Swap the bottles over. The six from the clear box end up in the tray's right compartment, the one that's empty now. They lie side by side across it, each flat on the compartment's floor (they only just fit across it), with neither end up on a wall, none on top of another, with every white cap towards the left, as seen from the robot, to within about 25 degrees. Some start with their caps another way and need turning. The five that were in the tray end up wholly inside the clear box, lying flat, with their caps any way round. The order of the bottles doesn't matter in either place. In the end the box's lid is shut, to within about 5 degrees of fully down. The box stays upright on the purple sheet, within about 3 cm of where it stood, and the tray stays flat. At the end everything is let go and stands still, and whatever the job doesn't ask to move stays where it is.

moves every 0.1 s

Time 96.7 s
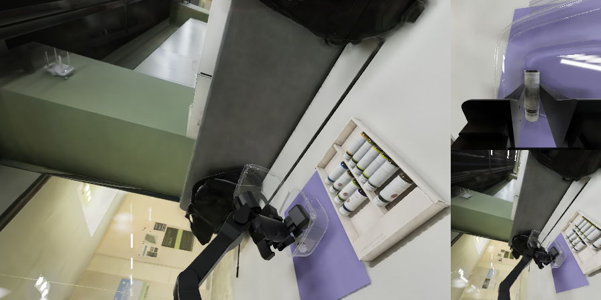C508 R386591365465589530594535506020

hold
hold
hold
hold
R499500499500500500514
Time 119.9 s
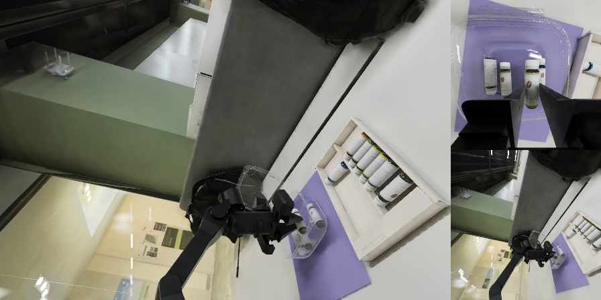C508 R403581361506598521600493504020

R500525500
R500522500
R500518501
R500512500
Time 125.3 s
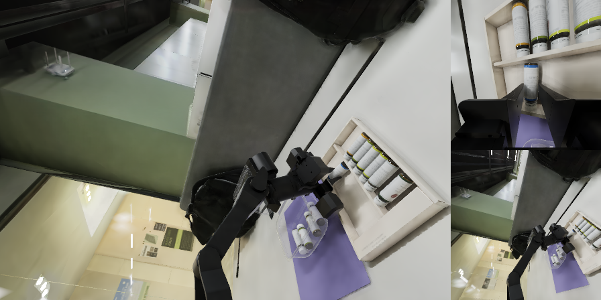C508 R446592366530589533475541412022

R499500500500500500494
R500500500500500500489
R500500500500500500494
R500501500500500500494
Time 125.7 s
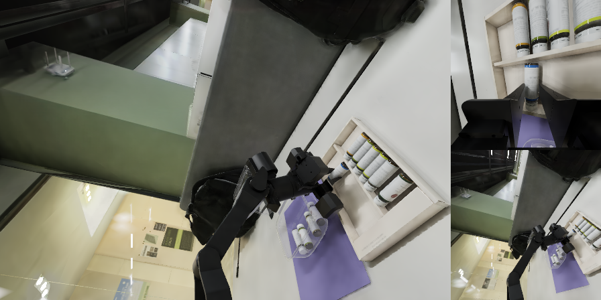C508 R446592366530589533475541412020

R500496498500500500494
R500491497500500500504
R498483496
R498476495
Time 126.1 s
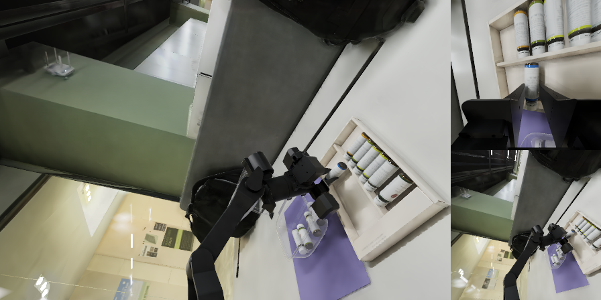C508 R445588364530590533475541412020

R489471494496487499500
R481471493491475498500
R472472492488463496500
R466475492487457495500
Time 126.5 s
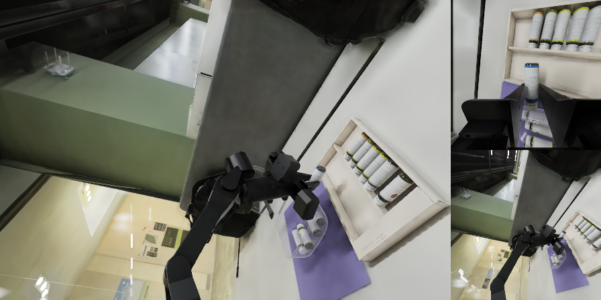C508 R438576363520593531510530405020

R460481493489451494500
R456486493490448494500
R453497494492447494500
R451503494493447493500
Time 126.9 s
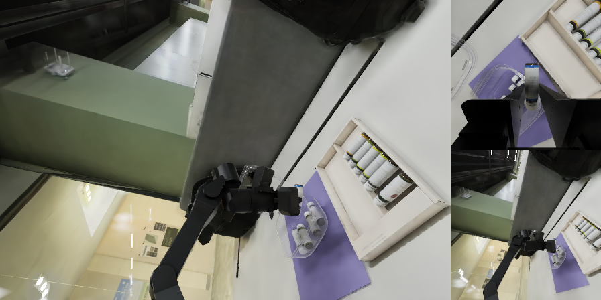C508 R422572362505596528566517427020

R452508495495449493500
R453511496496450494500
R461510497498458496500
R467509497499466497500
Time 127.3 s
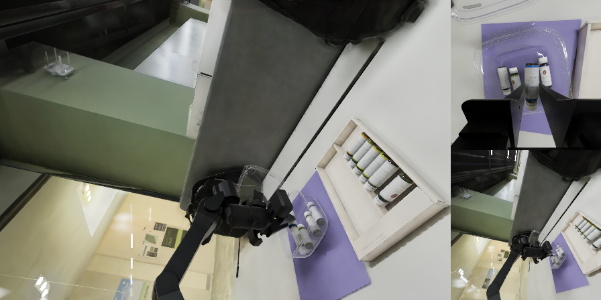C508 R403576362493597522598510486020

R482505499500481498500
R491503500500491499500
hold
hold
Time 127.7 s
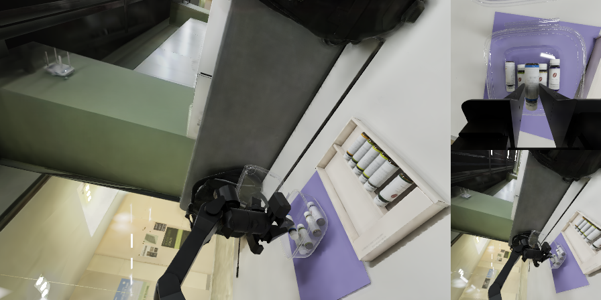C508 R397577361491597521600509503020

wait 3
R501502499500499499500
R500505498501498498500
R501512498
R501516500
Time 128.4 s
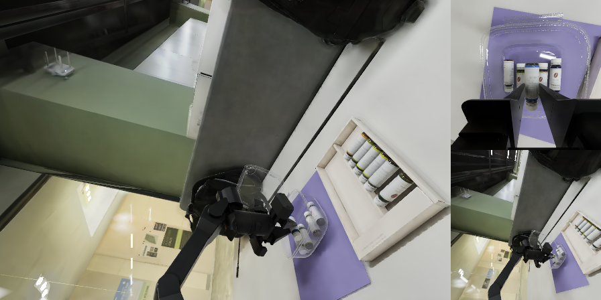C508 R397580361492597521600508505020

R500520501
R500525501
R500522500
R500517500
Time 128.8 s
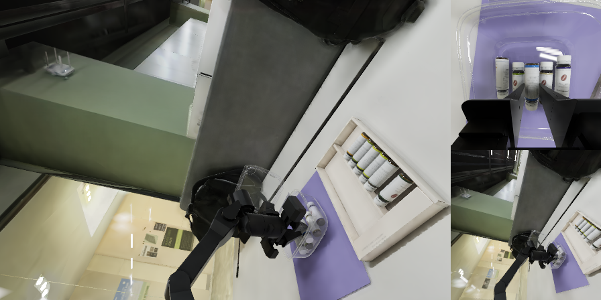C508 R397589361492597521600508505020

R500511501
R500508501
R500504500
R501502500
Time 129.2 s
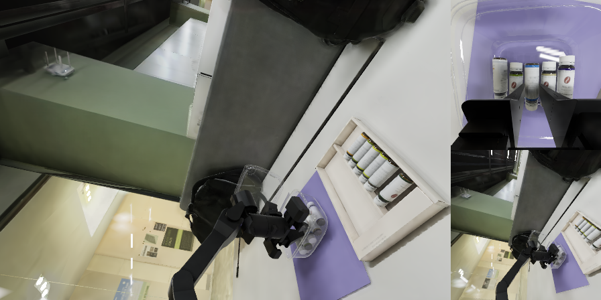C508 R397590361492597522600507505020

R500502499
R500503499
R501502499
R501502499
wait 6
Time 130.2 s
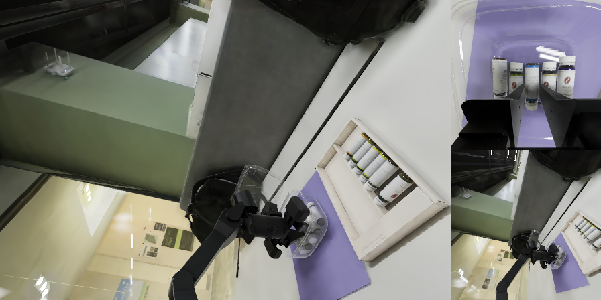C508 R397591361492597522600507505020

R500501500500500500514
R499501499500500500510
R500499500500500500505
hold
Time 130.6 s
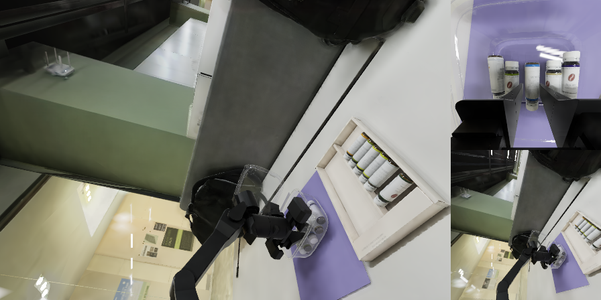C508 R398592361492597521600508505027

R500498502
R500498501
hold
R500496499
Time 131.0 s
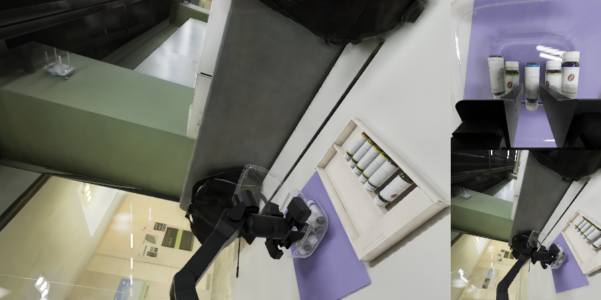C508 R398591361492597521600508505027

R500491500
R500483500
R500478500
R500471499
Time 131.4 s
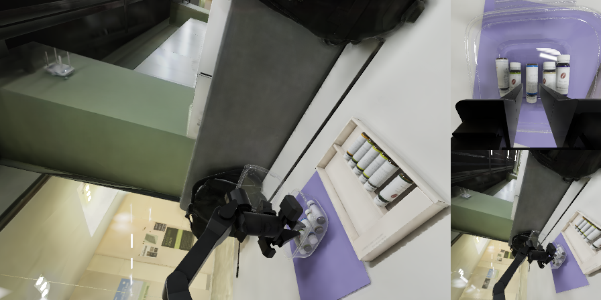C508 R398586361492597521600508505027

R500466499
R500464508507490496516
R500464515513479492516
R500464523519470487521
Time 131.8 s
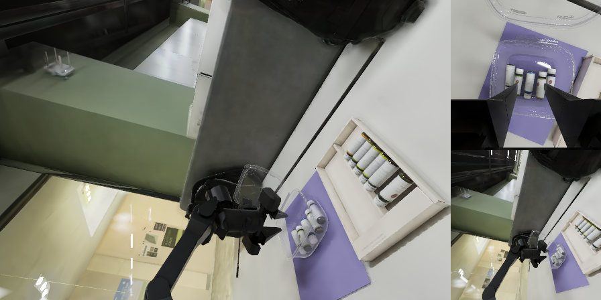C508 R397571365493595531597500524047

R499464526521467484511
R500464529523465479522
R500465529524464475512
R500467530523466472523
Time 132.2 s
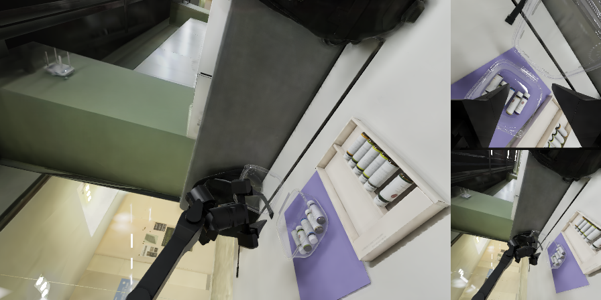C508 R396558375497582557569461561075

R499466530523468470512
R501467528522472469508
R500469527521474468500
R500474523518480472500
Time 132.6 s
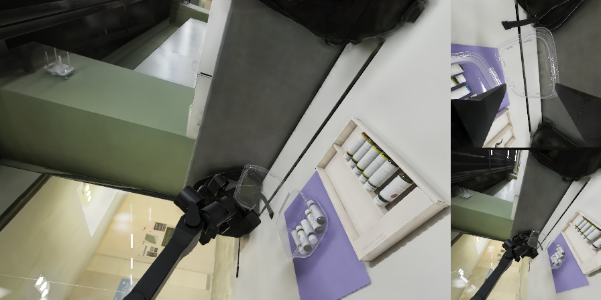C508 R396548384499565576524427564084

R500479518514485477500
R500489510508492487500
R500495505504497493500
hold
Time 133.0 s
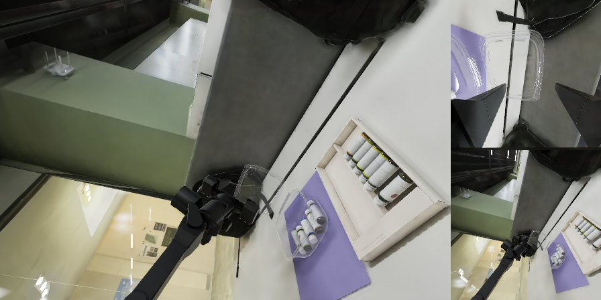C508 R396544388501554584498416554084

hold
hold
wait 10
R500507512500498501500
R501513523501496501500
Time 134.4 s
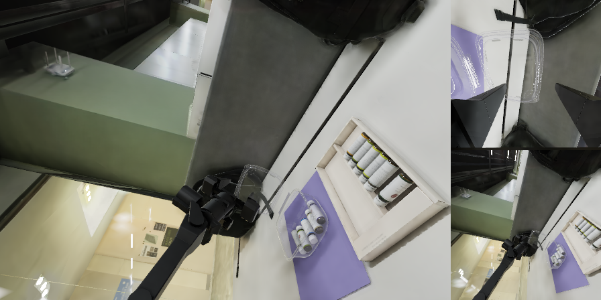C508 R396545391500554584497416554084

R501515522
R501513517
R500508510
R500506505501501500500
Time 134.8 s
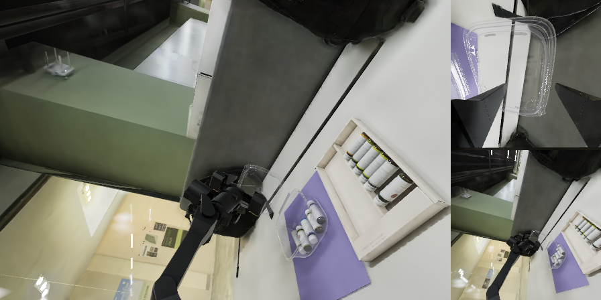C508 R396550397498554584496416554084

R500509501
R500509498
R501506494
R501502492499499500500
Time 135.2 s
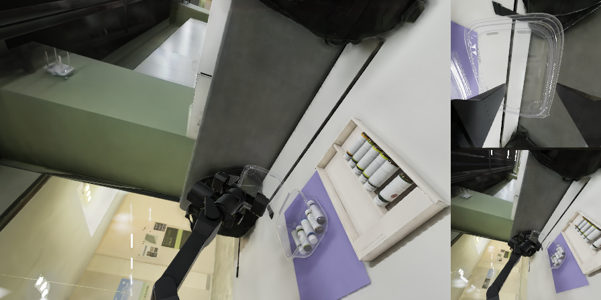C508 R397552396499552585496415552084

R502501486496499500500
R501501482493499500500
R503499473491499500500
R504498466489499500500
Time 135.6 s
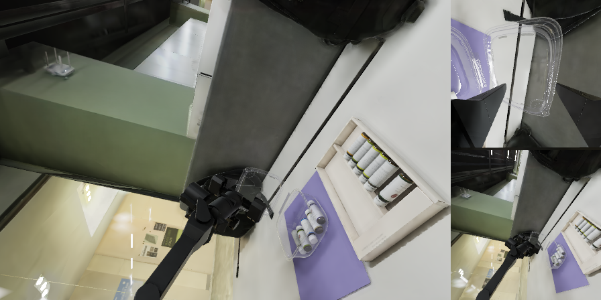C508 R397550390498558581496419558084

R505499457487499500494
R505501450485499499494
R505507449487499500489
R504509451491499500489
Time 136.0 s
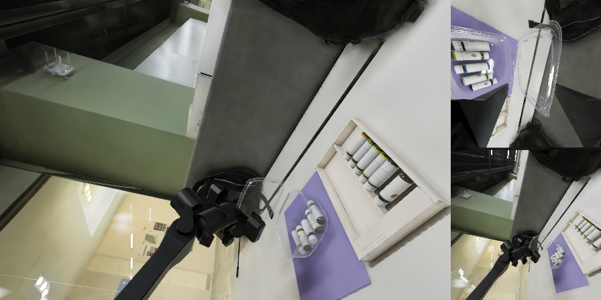C508 R398550369496573568495432573068

R504510461498500500489
R504511470502500500489
R502518477504500500489
R502526479504500500489
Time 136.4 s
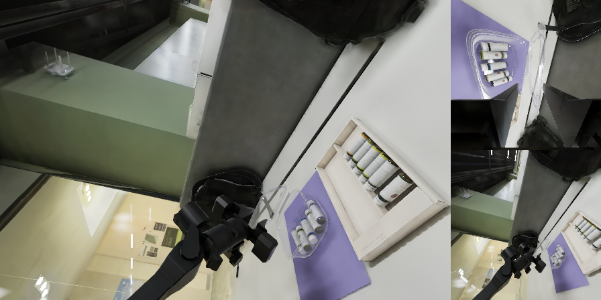C508 R399554358496572569496431572042

R502539479505500501489
R503549479505500501489
R502540486503500500496
R501527493
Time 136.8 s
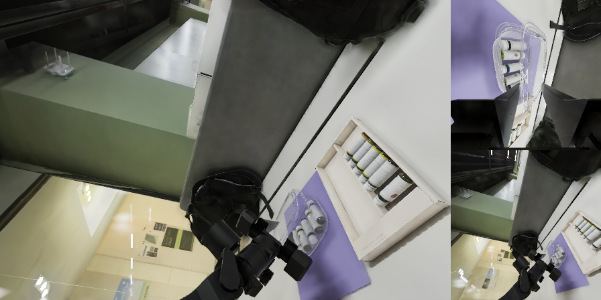C508 R400571349496568574496426568029

R501514499502500500494
R501511499501500500509
R501504496
R501500492
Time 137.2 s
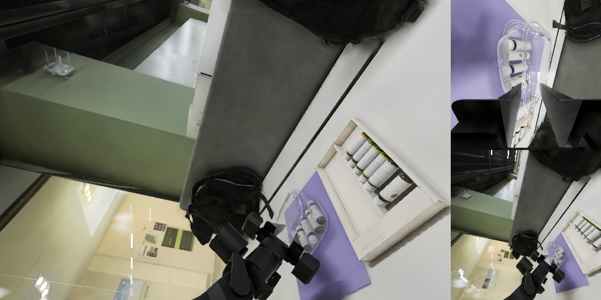C508 R400574348496567574496426567031

R501496484
R502494478
R509488478497508508514
R515483481494516517514
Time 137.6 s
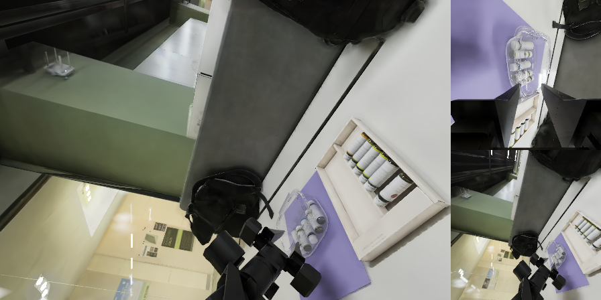C508 R402570341496568573505427569042

R521475479490530529524
R523471475487540536513
R520475479488537531524
R516482484491530523512
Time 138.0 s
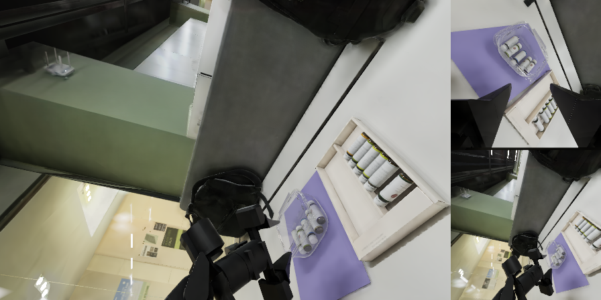C508 R410559334499578563564452560072

R512484488493526518508
R512484487493526518500
R514481486492536523510
R516479484490547528511
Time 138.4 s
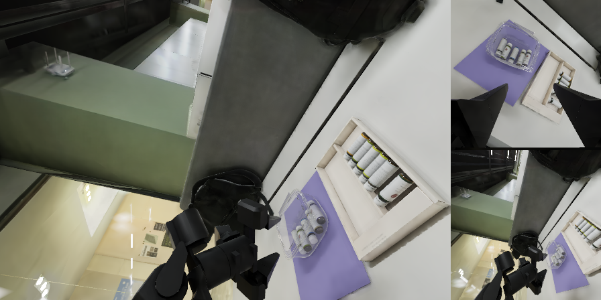C508 R414553331502583555589474536079

R512484487491543524507
R508489491494532516500
R503495496497517508500
R502498498498509504500
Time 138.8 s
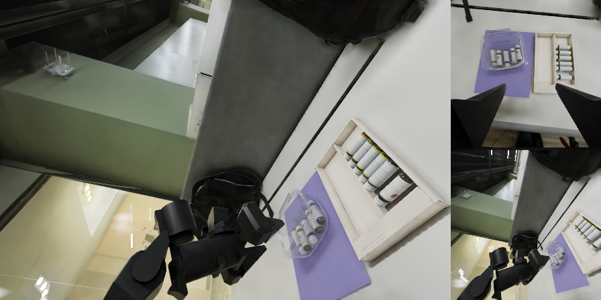C508 R419547327505589545599500489086

R501499500499503501500
hold
hold
hold
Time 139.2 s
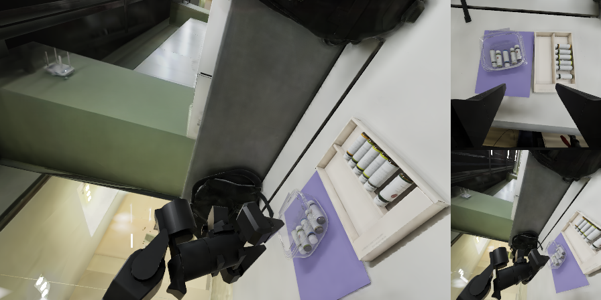C508 R419547328505590544599500487086

hold
hold
hold
hold
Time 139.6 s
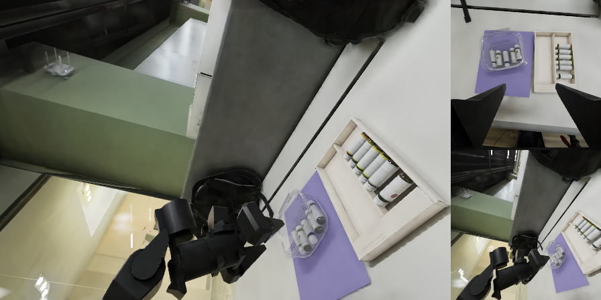C508 R419547328505590544599500487086

hold
hold
hold
hold
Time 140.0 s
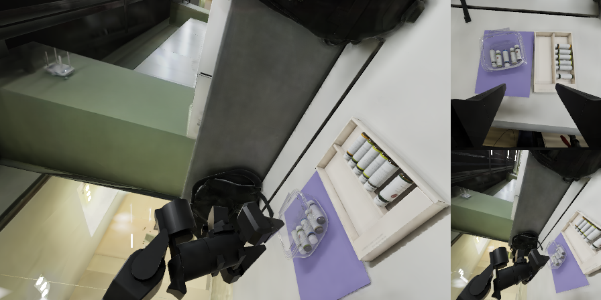C508 R419547328505590544599500487086

hold
hold
hold
hold
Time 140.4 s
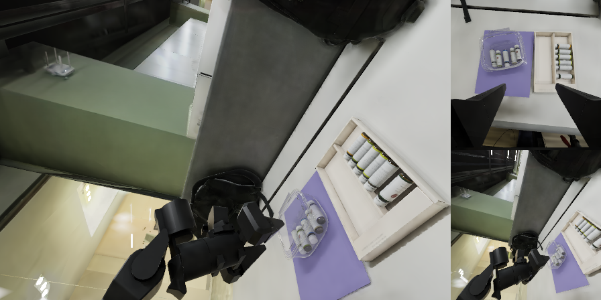C508 R419547328505590544599500487086

done
